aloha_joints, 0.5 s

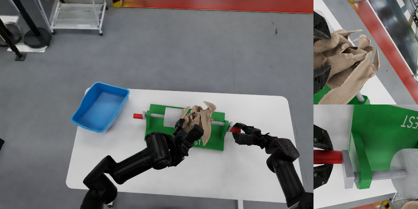R joints -38 -57 49 -64 2 -12 37, 577 -386 48, 54 36 -76, 83 -13 54, 27. L joints -54 7 -59 -98 65 65 54, 548 -129 205, 77 -28 -57, -54 -76 -35, 51. Camera 79 2 1354, 45 2 -89, -1 -100 -2
[-0.945, 0.122, -1.033, -1.714, 1.129, 1.139, 0.938, 0.54, -0.670, -0.997, 0.857, -1.126, 0.042, -0.215, 0.648, 0.28]

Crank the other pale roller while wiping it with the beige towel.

[-0.948, 0.083, -1.041, -1.678, 1.116, 1.137, 0.948, 0.16, -0.842, -0.859, 0.871, -0.853, 0.094, -0.322, 0.742, 0.00]
